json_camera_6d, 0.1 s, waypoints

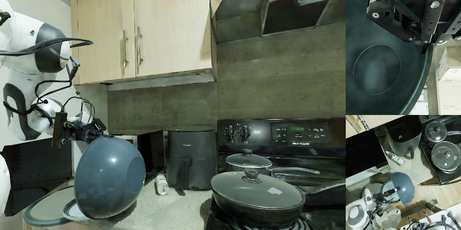R -240 85 636, 94 12 -32, 13 -99 0, 6. Camera 359, -3 -100 2
{"arm": {"position": [-0.240, 0.085, 0.636], "rotation": [0.321, 0.038, 0.946, 0.130, -0.991, -0.005], "gripper": 0.006}}

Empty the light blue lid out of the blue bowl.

{"arm": {"position": [-0.239, 0.077, 0.644], "rotation": [0.333, 0.007, 0.943, 0.088, -0.996, -0.024], "gripper": 0.000}}
